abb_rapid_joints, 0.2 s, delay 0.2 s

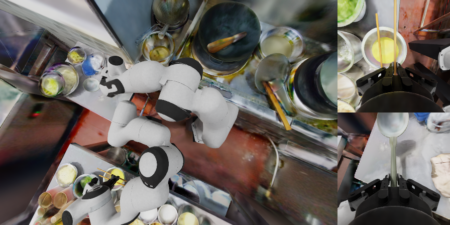R joints 61 33 6 -102 36 153 -88, 272 424 92, -14 46 -88, 96 -15 -23, 22. L joints 76 -63 85 -146 71 106 -3, -392 384 89, 1 -7 -100, 94 -33 3, 7. Camera -8 -32 864, 12 7 -99, 1 -100 -7
T_ROB_R: MoveAbsJ [60.6,33.3,5.8,-102.3,35.7,152.7,-87.5], vmax, fine, tool0;
T_ROB_R: g_MoveTo 22.0;
T_ROB_L: MoveAbsJ [76.2,-62.7,84.9,-145.9,71.1,105.7,-3.2], vmax, fine, tool0;
T_ROB_L: g_MoveTo 6.7;

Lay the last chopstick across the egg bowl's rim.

T_ROB_R: MoveAbsJ [62.2,42.2,5.4,-93.6,34.0,152.3,-86.3], vmax, fine, tool0;
T_ROB_R: g_MoveTo 0.1;
T_ROB_L: MoveAbsJ [74.9,-64.0,90.1,-144.7,75.5,109.8,-2.7], vmax, fine, tool0;
T_ROB_L: g_MoveTo 0.2;
